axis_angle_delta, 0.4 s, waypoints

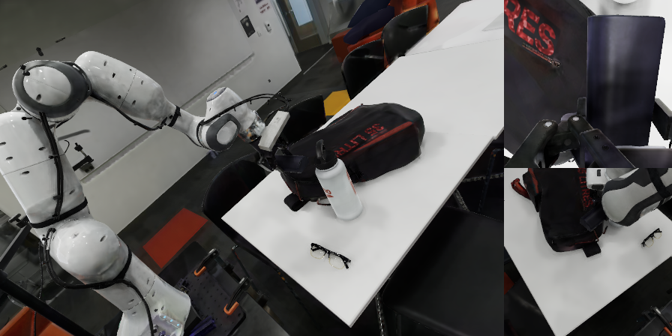R 584 17 220, 27 -1 -96, -96 -10 -26, 60. Camera 156 -692 681, 36 82 -44, 68 -56 -48

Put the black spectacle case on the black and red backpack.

position: 14.4 1.9 -1.0; rotation: 0.75 -0.64 -0.16 6.0; gripper: 2.1
